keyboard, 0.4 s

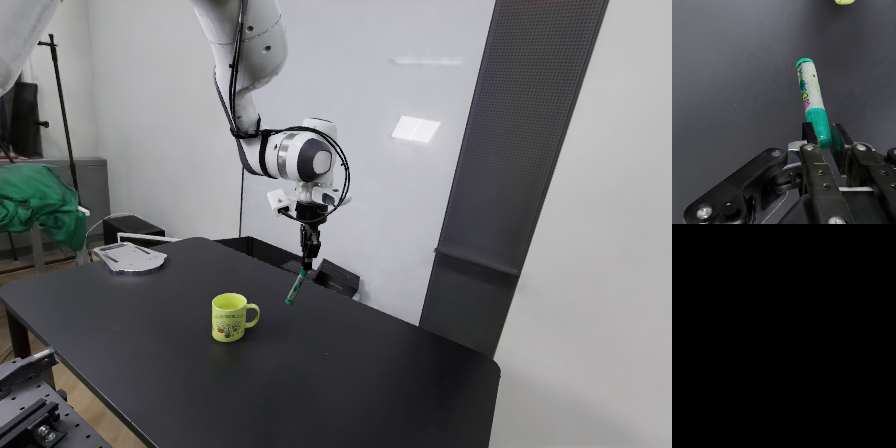R -29 344 760, 1 100 1, -27 0 96, 17. Camera 573, 4 29 96, 99 -13 0

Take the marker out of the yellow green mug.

> d44 f29 s2 i2 q4 l9 x17
